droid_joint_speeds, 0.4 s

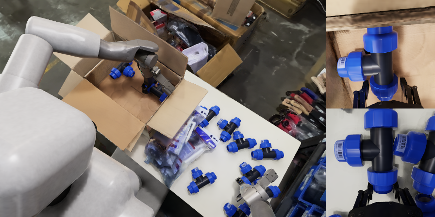R joints 50 77 -108 -84 122 14 -20, 288 -507 37, 22 -10 -97, -43 -90 0, 38. L joints -91 21 118 -78 -35 42 -52, 454 96 188, 1 -1 -100, -99 13 -1, 63. Camera 108 -176 1058, 30 18 -94, 50 -86 0

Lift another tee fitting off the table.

[0.08, 0.14, 0.04, -0.15, -0.01, 0.08, -0.08, 1.00, -0.10, 0.03, -0.01, -0.07, -0.01, 0.03, -0.07, 0.13]
